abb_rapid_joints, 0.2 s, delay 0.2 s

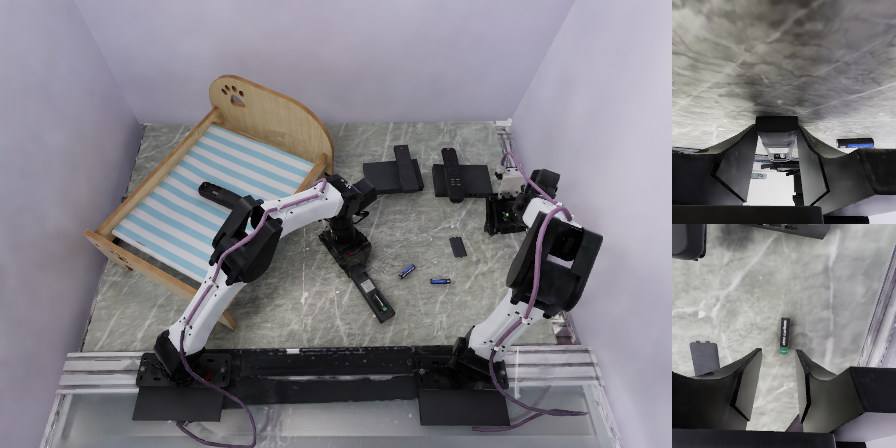R joints -25 103 61 -20 -17 -30, 365 -440 41, 54 8 -84, 15 -99 0, 36. L joints -47 139 112 -66 13 -78, 254 -73 17, -19 -13 -97, 52 -85 1, 41. Camera -168 -15 958, 50 -1 -86, 1 -100 2
T_ROB_R: MoveAbsJ [-25.3,102.8,60.9,-20.1,-17.3,-29.7], vmax, fine, tool0;
T_ROB_R: g_MoveTo 35.7;
T_ROB_L: MoveAbsJ [-46.6,139.1,112.4,-66.0,13.1,-78.3], vmax, fine, tool0;
T_ROB_L: g_MoveTo 40.6;

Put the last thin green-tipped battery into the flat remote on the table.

T_ROB_R: MoveAbsJ [-25.4,103.5,61.5,-19.4,-16.7,-28.3], vmax, fine, tool0;
T_ROB_R: g_MoveTo 36.0;
T_ROB_L: g_MoveTo 0.0;
